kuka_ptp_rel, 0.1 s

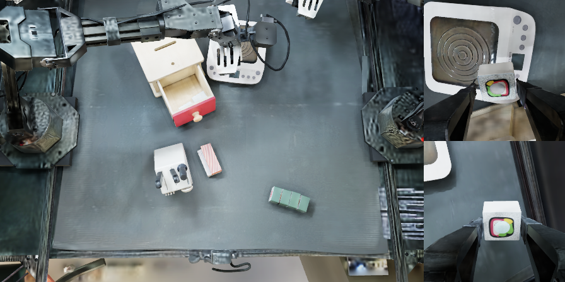R joints -49 0 27 -7 38 -29, 322 -201 121, 37 23 -90, 91 -27 30, 36. L joints 15 25 -11 9 59 12, 167 -32 118, 20 -24 -95, -98 -1 -21, 39. Camera -282 14 964, 26 1 -97, -1 -100 -1

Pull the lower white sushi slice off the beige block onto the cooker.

R: PTP_REL {A1 -1.22, A2 1.68, A3 -2.59, A4 0.61, A5 3.40, A6 -0.59}
R: GRIP(29.6)
L: PTP_REL {A1 0.49, A2 4.83, A3 -8.13, A4 -0.80, A5 5.96, A6 0.56}
L: GRIP(32.6)
